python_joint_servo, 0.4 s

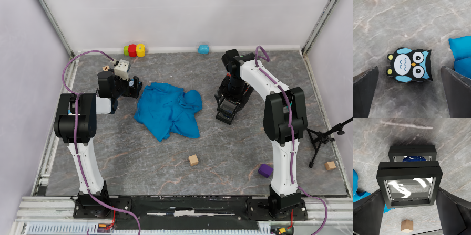R joints 17 123 104 -66 4 49, 389 -164 67, 9 -3 -100, -52 -86 -2, 69. L joints -1 120 61 35 19 9, 529 252 40, 86 -33 -40, -36 -93 0, 85. Camera -167 9 953, 49 3 -87, 1 -100 -3
right.servo_j([0.300, 2.155, 1.810, -1.148, 0.063, 0.847])
right.gripper.move(0.069)
left.servo_j([-0.011, 2.096, 1.064, 0.603, 0.331, 0.152])
left.gripper.move(0.085)

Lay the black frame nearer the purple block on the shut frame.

right.servo_j([0.304, 2.205, 1.783, -1.127, 0.062, 0.833])
right.gripper.move(0.051)
left.servo_j([-0.006, 2.168, 1.064, 0.673, 0.356, 0.162])
